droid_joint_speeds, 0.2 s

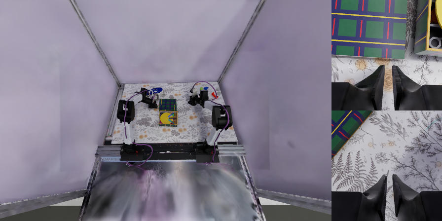R joints 2 106 61 2 -35 -21, 444 -204 68, 58 59 -56, 66 -75 -10, 10. L joints -10 122 87 -42 54 70, 403 116 52, -1 -82 -58, -100 -3 6, 10. Camera -169 10 958, 50 2 -86, 0 -100 -2

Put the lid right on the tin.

[0.01, 0.23, 0.11, 0.03, -0.39, -0.28, 0.88, 0.24, 0.54, 0.21, 0.11, 0.49, 0.29, 0.88]
